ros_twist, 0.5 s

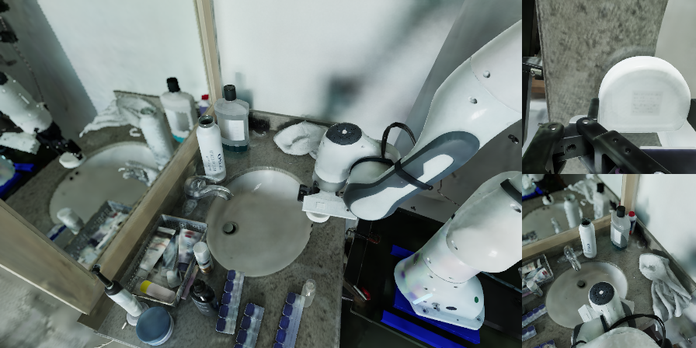R 337 -61 24, 3 -13 -99, 97 24 0, 79. Camera 293 451 700, 30 -61 -73, -90 -44 0

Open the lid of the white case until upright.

twist: {linear: {x: -0.010, y: -0.006, z: 0.024}, angular: {x: 0.45, y: 0.11, z: -0.01}}
gripper: {position: 0.065}
